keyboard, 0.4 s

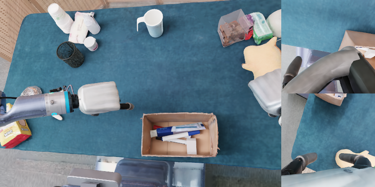R 227 621 148, 3 99 -10, -37 10 93, 45, tips -14 94 121, -31 132 144, -34 76 91, -46 75 79, -60 76 58. L -202 623 143, 3 98 -17, 99 0 15, 97, tips 7 72 135, 17 160 137, 25 79 87, 42 76 78, 55 79 64. Camera 859, -18 94 29, 98 18 0

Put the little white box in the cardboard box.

R> z3 L> a3 r1 w2 z6
